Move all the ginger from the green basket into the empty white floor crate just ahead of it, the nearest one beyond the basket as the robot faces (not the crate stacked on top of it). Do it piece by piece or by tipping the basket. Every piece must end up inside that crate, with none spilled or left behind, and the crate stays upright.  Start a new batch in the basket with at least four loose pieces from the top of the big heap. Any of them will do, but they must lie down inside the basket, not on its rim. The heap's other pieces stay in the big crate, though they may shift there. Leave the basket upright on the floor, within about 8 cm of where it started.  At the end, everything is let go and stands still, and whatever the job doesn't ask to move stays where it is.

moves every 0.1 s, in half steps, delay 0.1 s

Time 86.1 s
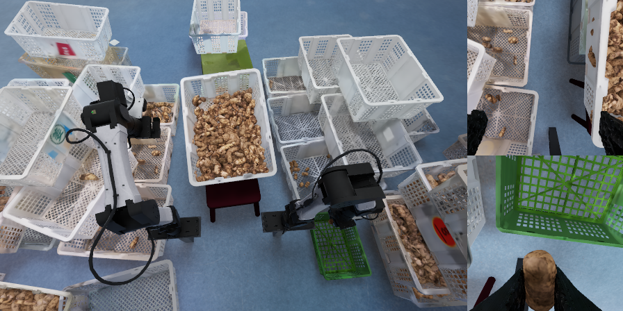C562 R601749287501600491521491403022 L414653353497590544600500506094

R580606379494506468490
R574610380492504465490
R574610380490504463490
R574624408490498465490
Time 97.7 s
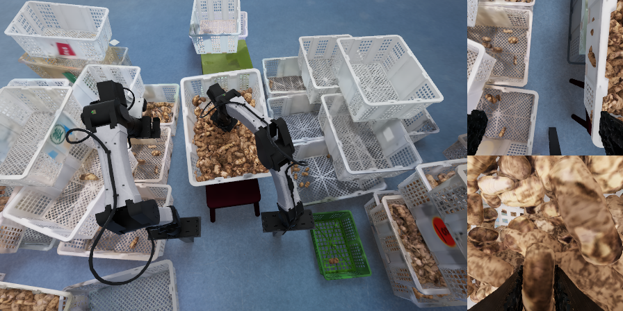C562 R476700392483596524581527448024 L414653353497590544600500506094

R500484498
R500466498
R504434494
R511412485
R528412462492500496490
R546418443488500493490
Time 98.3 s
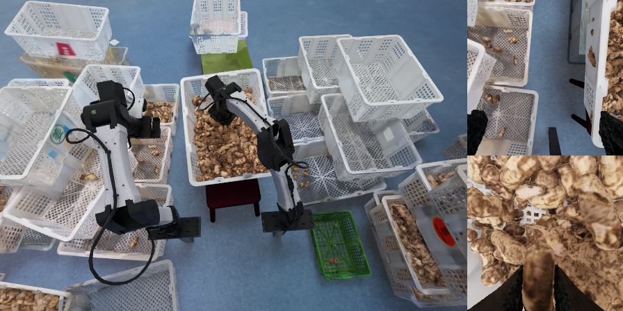C562 R475688395480594528580532450024 L414653353497590544600500506094

R552440433487500491490
R550438437492500494490
R539440454
R530452468
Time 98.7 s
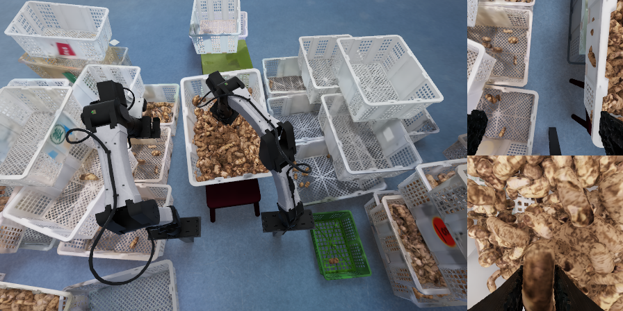C562 R479682388483595524581528449024 L414653353497590544600500506094

R526470474
R521482479
R521482479
R521482481
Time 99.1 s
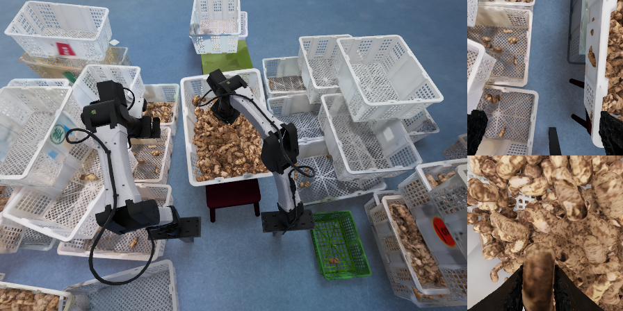C562 R480681387483596524581527449024 L414653353497590544600500506094

R519482483
R515486487
R509496491
R504508496
